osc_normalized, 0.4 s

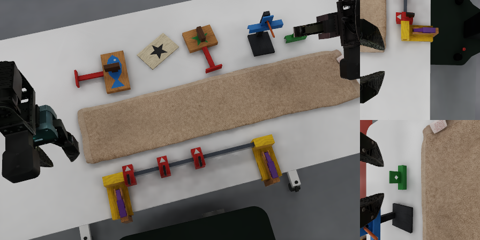R 619 -414 93, 52 1 -86, -1 100 0, 50. L 388 271 142, -24 0 -97, -3 100 0, 41. Camera 170 50 856, 33 -8 -94, -23 -97 0

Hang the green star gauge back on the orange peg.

[0.007, -0.033, -0.062, -0.011, 0.014, -0.003, -0.06, 0.000, 0.000, 0.000, 0.000, 0.000, 0.000, 0.11]
